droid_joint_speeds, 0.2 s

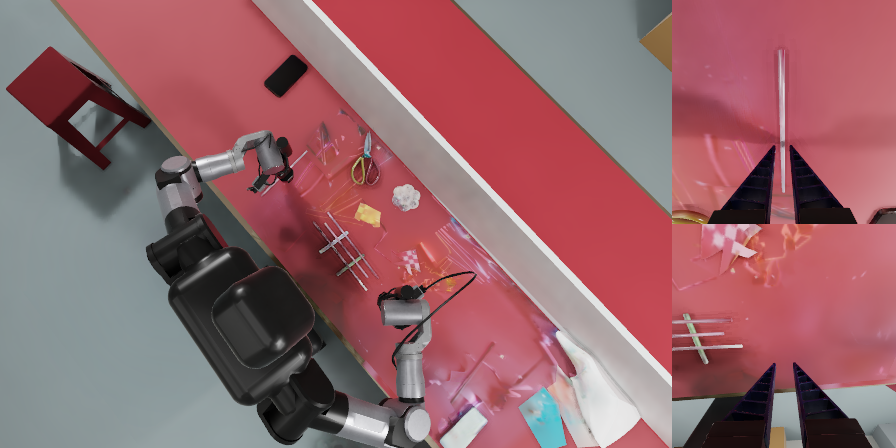R joints -42 -58 46 -112 -63 90 -35, 296 -231 102, 0 0 -100, 0 -100 0, 26. L joints -9 52 -15 -95 49 78 -116, 300 383 18, 1 1 -100, -15 99 0, 22. Camera 211 -63 1498, 9 12 -99, 80 -60 0

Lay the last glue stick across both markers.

[0.00, 0.00, 0.00, 0.00, 0.00, 0.00, 0.00, 0.75, -0.02, -0.02, 0.00, 0.09, 0.03, -0.03, 0.03, 1.00]
